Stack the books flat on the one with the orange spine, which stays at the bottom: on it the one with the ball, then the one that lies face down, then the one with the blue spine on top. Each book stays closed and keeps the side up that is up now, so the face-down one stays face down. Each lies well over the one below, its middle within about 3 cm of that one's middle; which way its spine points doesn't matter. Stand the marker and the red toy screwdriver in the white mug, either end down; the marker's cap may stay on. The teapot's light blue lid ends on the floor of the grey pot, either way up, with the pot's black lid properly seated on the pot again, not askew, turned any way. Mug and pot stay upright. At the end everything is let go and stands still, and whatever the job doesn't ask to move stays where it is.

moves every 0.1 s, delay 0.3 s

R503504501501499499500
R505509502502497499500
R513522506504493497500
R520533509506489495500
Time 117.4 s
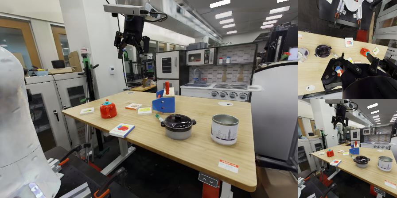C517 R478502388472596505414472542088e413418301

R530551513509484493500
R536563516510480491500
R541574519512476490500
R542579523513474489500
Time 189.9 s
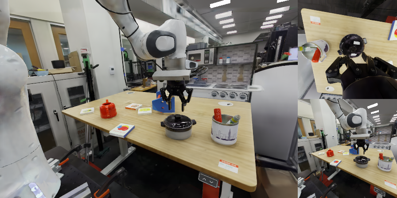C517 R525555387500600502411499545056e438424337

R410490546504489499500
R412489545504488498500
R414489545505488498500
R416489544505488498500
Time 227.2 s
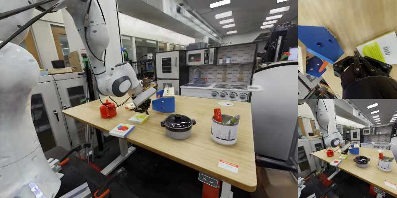C517 R492582438529591529421540454000e433439367

R495495494
R495495495
R495495496
R495495496
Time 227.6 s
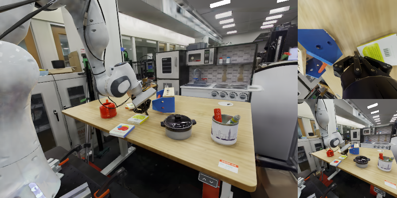C517 R491582436529591528420540454000e433439366

R495495496
R495495496
R497495497
R498497499
R499499500
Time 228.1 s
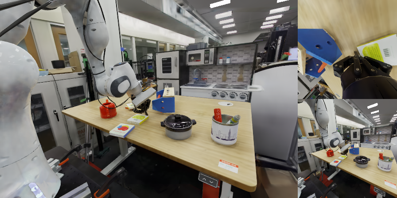C517 R490582435528591529421539453000e433438365

hold
R500502502
R500502502
R501502502
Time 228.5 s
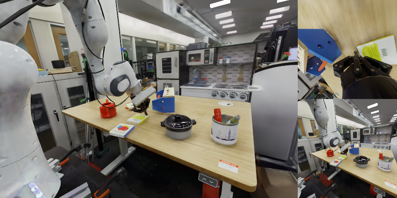C517 R490580434528591529421539452000e434437363

R501502502
R501502502
R501502502
R501502502
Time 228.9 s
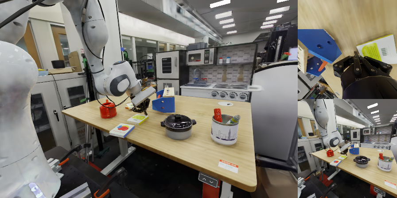C517 R490580434528591529421539453000e434437363

R501502502
R501497501
R501492501
R500479499
R499467498500499501500
R491462495499494504500
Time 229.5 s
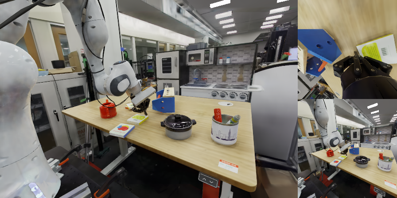C517 R490580435527592529421539453000e433436362

R483461493498490508500
R474468487496483513500
R478476485497484511500
R474481482496479514500
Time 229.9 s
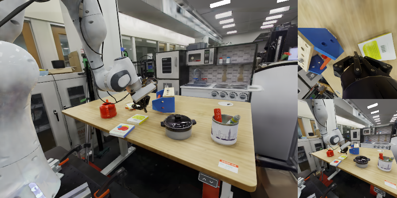C517 R488574436523593528420535450000e433433357

R468485482495476517500
R459487484494473520500
R462489491495475519500
R467492497497479516500
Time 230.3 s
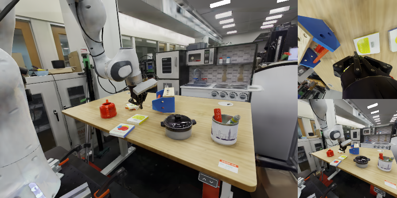C517 R480569431503597524428519434000e436427347

R475498502499485512500
R480504505501489509500
R486508507502493506500
R490511509503496505500
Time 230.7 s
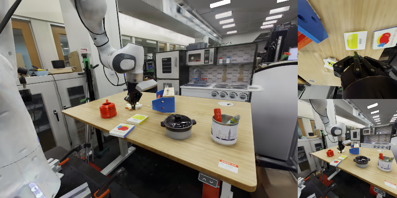C517 R471567427483597516441503419000e437426342

R494511510503498504500
R496510510503499503500
R498508511503500503500
R500505511504500502500
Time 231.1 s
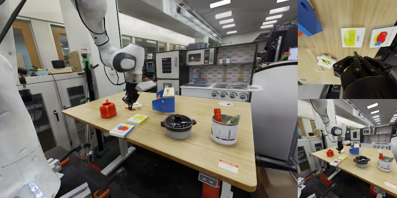C517 R467568426478597512447499415000e437426343

R500504511504500502500
R500504511504500502500
R500504511504500502500
R501504509503500501500
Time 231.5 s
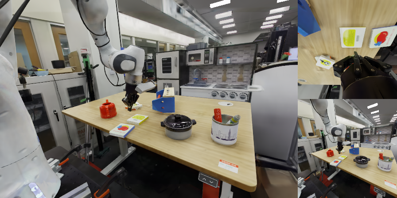C517 R466569426477597512448498415000e438426343

R501504507
R501503504
R500501502
hold
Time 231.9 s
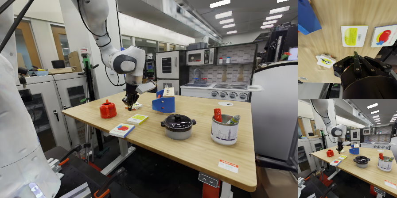C517 R466569428476596514448499415000e438427344

hold
R500498499
R500498499
R500498498
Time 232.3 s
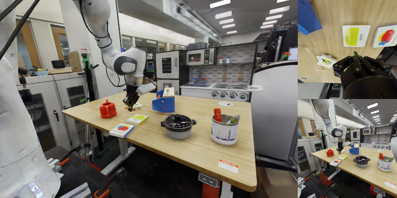C517 R466570429475596515448500415000e440428345

R500498498
R500498498
R500498498
R500498498
R500499498500500500540
R500499498500500500540
R499503499500500500540
R497508499500499500540
R495518500500499501528
R493527501501499501515
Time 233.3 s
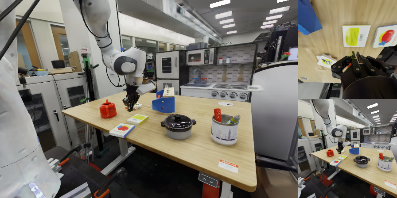C517 R467570429475596515448500415028e440428345

R492532503
R492533504
R493528504
R494522504
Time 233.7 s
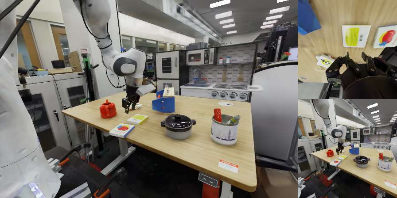C517 R466572429475596515448500414056e440428346

R496516505
R497512506
R497509506
R497508506
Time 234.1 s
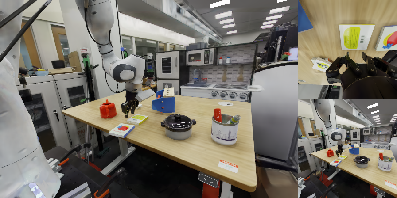C517 R464579429475596515448500414056e444431349

R497508506
R498508505
R498508505
R498508505
R498506505
R499504504
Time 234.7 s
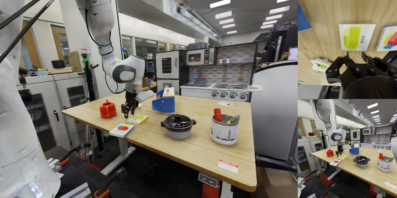C517 R464580429475596516448500414056e444432349

R501501502
R502499500
R502498498
R501498497
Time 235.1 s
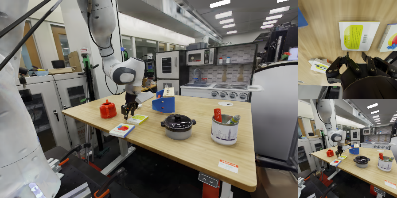C517 R463582430474595516449500414056e445433351

R501498497
R500498498
R499498498
R499498498
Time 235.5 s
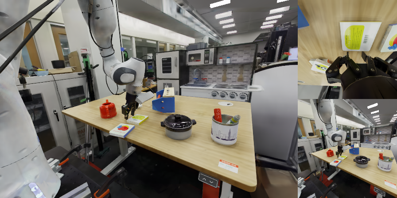C517 R464582431474595516448500414056e446433351

R499498498
R499498498
R499498498
R501498497499501500500
R503499496
R508499495499505500500
R512499494499508500500
R517499494499513500500
R521499495499518500500
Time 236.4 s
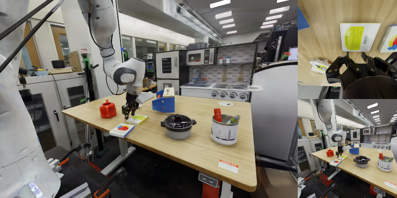C517 R465582430475595516448500415056e446433351

R525499494500524500500
R527499493500527500500
R528499489499529500500
R527499485499529500500
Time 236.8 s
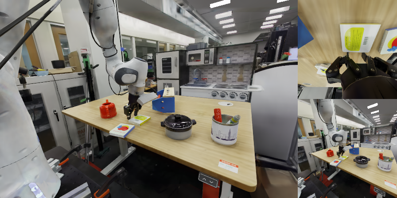C517 R470582429477595519436500423056e446433351

R526498481498530500500
R524498479499530500500
R522496476499530500500
R521495475499529500500
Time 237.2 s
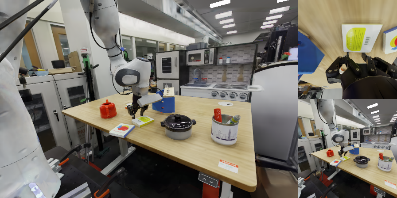C517 R478582427483595525418500443056e447433350

R518495472498528500500
R517494471498527500500
R513494469499525500500
R511494468499523500500
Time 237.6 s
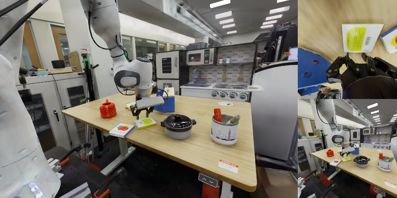C517 R486582422490595528405500469056e447433349

R507494466499520500500
R505494466499517500500
R501495466499514500500
R498495466499511500500
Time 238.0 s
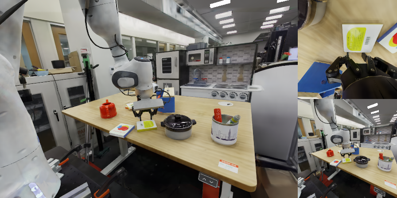C517 R490582414497596529400500491056e446431347

R495495466500506500500
R494495466
R493494466500498499500
R492494467499495499500
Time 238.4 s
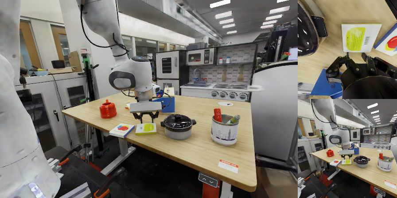C517 R491582406500596528400499503056e445430344

R490494468499491499500
R487494469500488500500
R486494471500485501500
R486494472500483501500
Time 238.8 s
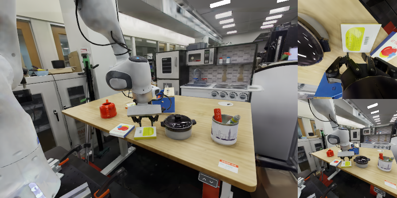C517 R491582397500596527400500500056e444428340

R488494475500484500500
R489494478500485500500
R491495482500488500500
R493495485500490500500
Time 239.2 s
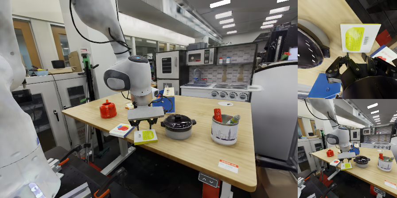C517 R488582389496596527401500485056e443426337

R494495488499492500500
R495495490499494500500
R496495492499495500500
R497495493499496500500
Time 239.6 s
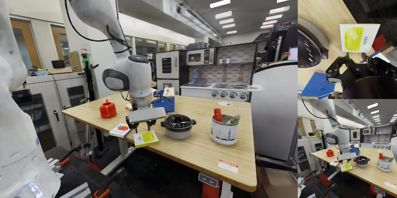C517 R486582386493596527403500476056e442425336

R497496494
R498496494
R498496494
R498496494
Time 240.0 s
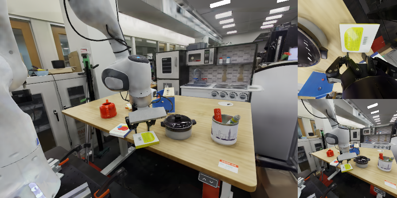C517 R486582385493596527403500474056e441425335

R498496496
R498497499
R498498501
R499499503
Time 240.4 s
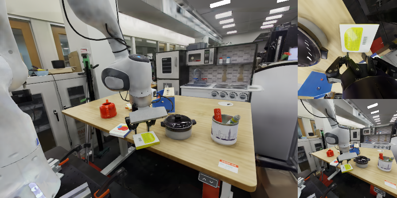C517 R486582384492596526404500471056e441424334

R500501503
R501501502
R501501501
R501501501
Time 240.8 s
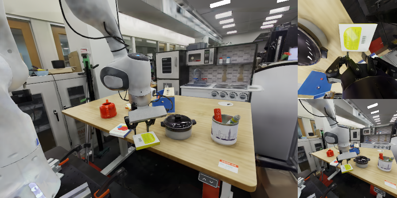C517 R485581384492596526404500472056e439424334

R501501501
R501501501
R501501501
R501501501
R501495501500501500533
R501489501500501500533
R501476501501502501532
R501464499502503503518
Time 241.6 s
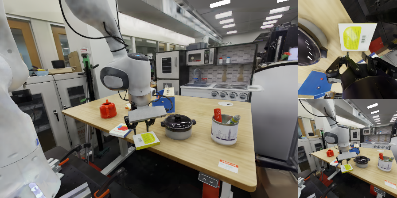C517 R485581384492596526404500472057e439423333

R500463491503509508505
R500466483505515513500
R498476470507525522500
R499485463509533530500
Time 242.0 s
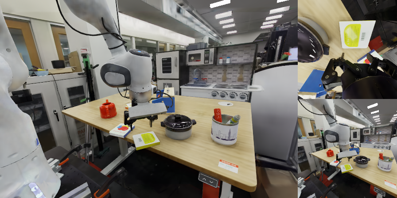C517 R485575385489596527403496476088e435422331

R500490457511542538500
R503492456513548543500
R507492460514551544500
R511495464515551544500
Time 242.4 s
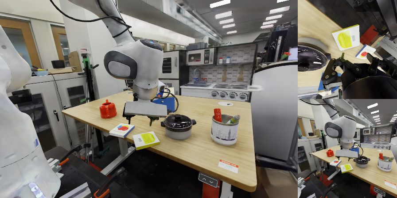C517 R484569375473589538405470503088e431420324

R513502471513546540500
R514508476512541536500
R513522486510534530500
R513533494508528525500
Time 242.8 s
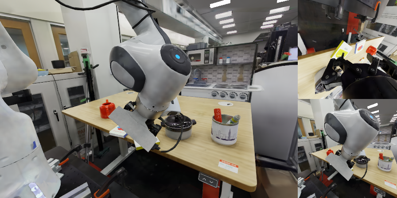C517 R482563361464567565439431538088e438421318

R511545503506522519500
R510553509505517516500
R508549514504512511500
R507542516503508506500
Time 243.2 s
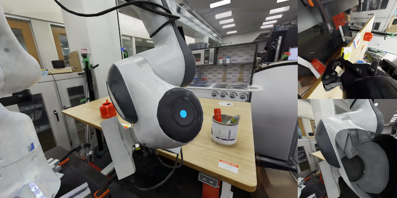C517 R483568356470552580474415546088e450426314

R507532516502504502500
R507524514
R508517511
R508514508500502497500
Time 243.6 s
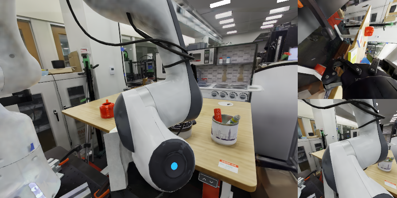C517 R482578360472546584488411545088e462433314

R508513505499502497500
R507513503499502497500
R507514502499502497500
R507514502499501497500
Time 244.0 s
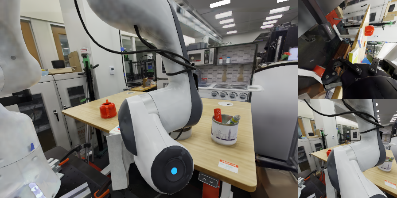C517 R482579362472545585489411544088e465435315

R507514502499501497500
R505513501499501497500
R503511500
R501507499
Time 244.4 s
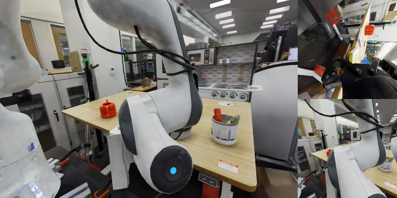C517 R483580363473546585488411544088e465435315

R501503498
R502499498
R501497499
R500496500
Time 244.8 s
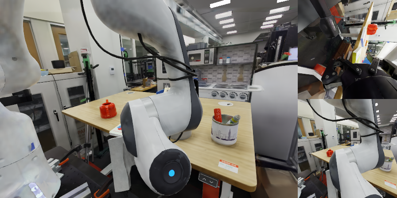C517 R484583363474547584487412545088e467437316

R499496501
R499496501
R499496501
R499496501
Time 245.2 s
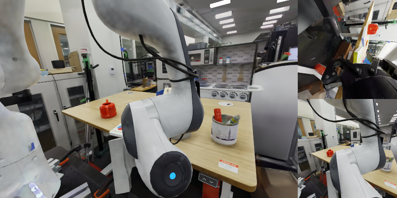C517 R484583363474547584487412545088e468437316

R500496500
R500496500
R500496500500500500460
R500496500500500500460
R499496500500500500460
R499496500500500500460
R498491500500500501460
R497486500500500501460
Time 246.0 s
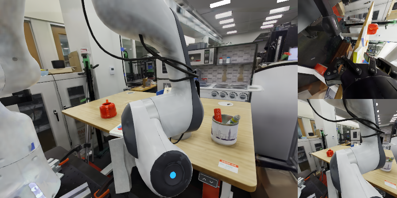C517 R484583363474547584486412545062e468437316

R497471501500500501467
R496459500498500501476
R494451501497499501479
R493447502495498501484
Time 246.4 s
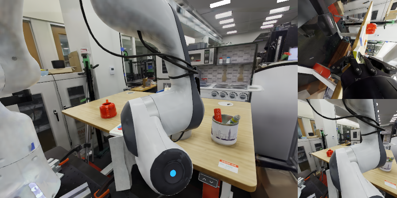C517 R485579364475544586487410542021e464434316

R490454514496498500486
R486463526497498500486
R480478547498497501486
R479490565498498501490
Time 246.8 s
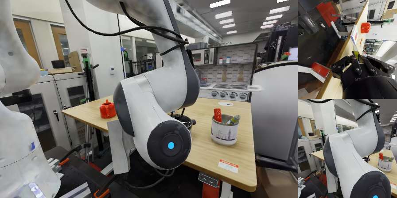C517 R486565366476545586487411543014e452427316

R478500580497498501490
R477504588496498502490
R478504591496498502490
R481503592497498501490
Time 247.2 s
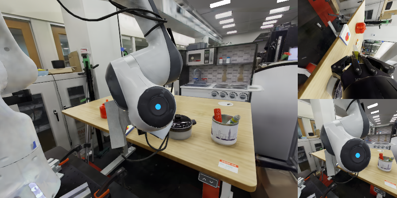C517 R480558383475545586486410542014e441422320

R485502593
R488503595
R488506598
R488510600499499503490
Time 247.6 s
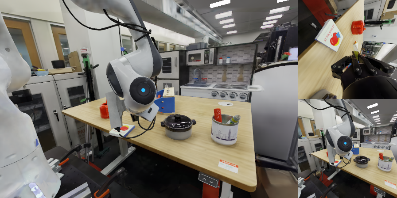C517 R471557410473546585484411543014e438422329

R488513602499499503490
R489515603499499503490
R492516596499500503490
R493516589499501503490
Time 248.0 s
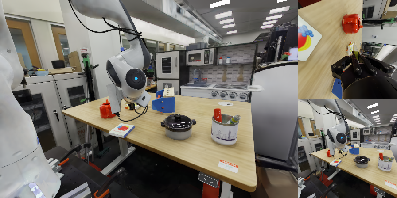C517 R464554436473547584483412543014e438425337

R497520573499501503490
R500524560499501503490
R504530542499502503490
R507535529499502503490
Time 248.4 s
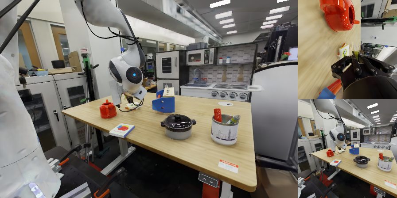C517 R459555460471547583482412543014e442430347

R508533519499502503490
R508530513
R508524511
R508519511
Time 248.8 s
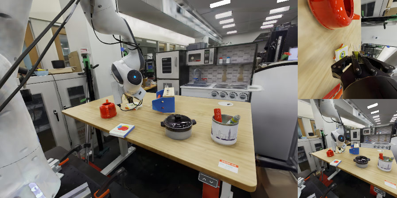C517 R458560468470547583484412544014e446435354

R507515511
R507513511
R507512510
R506512510
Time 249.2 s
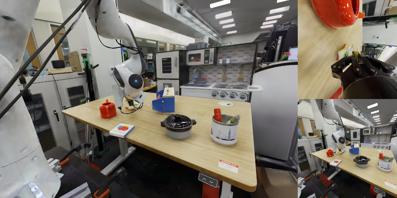C517 R458563469470547583485412545014e448437356

R506512510
R505512508
R504511506
R501508504
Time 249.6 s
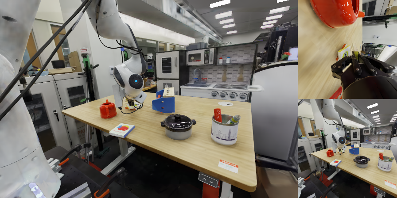C517 R459563470470547583485412544014e449438356

R500503502
hold
R499496499
R499495498
